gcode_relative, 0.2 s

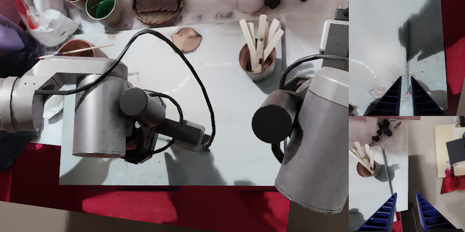R 294 -259 163, 42 -7 -90, -17 -99 0, 39. L 247 42 54, 0 0 -100, -97 24 0, 20. Camera 136 -204 859, 17 25 -95, 4 -97 -25

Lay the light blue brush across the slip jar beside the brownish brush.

T1 G91 G1 X0.0 Y0.0 Z0.0 A0.0 B0.0 C0.0 S40.0
T2 G91 G1 X-1.1 Y-3.4 Z-1.3 A0.0 B0.0 C-0.2 S19.2
